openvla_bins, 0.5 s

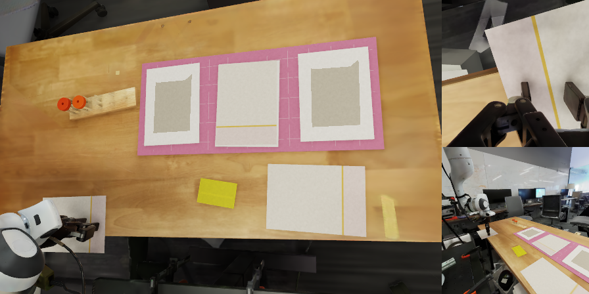R -351 206 790, 30 15 94, -93 -20 32, 37. Camera 706, -26 -15 -95

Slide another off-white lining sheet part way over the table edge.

128 128 128 128 128 128 108
